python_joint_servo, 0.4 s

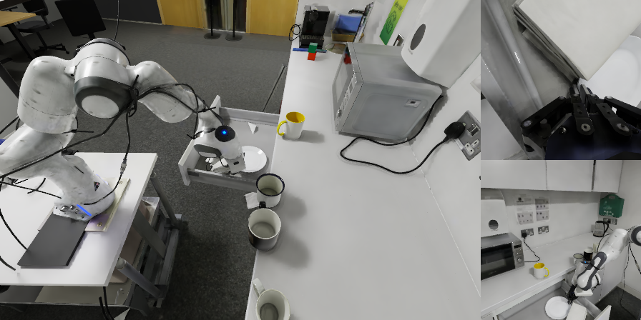R joints 0 42 18 -118 22 170 19, 591 211 -169, 14 31 -94, 43 84 34, 9. Camera 601 -458 629, -1 68 -74, 100 1 0
arm.servo_j([0.004, 0.726, 0.318, -2.058, 0.383, 2.968, 0.335])
arm.gripper.move(0.009)

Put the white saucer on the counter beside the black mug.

arm.servo_j([0.013, 0.762, 0.312, -2.029, 0.383, 2.988, 0.337])
arm.gripper.move(0.001)
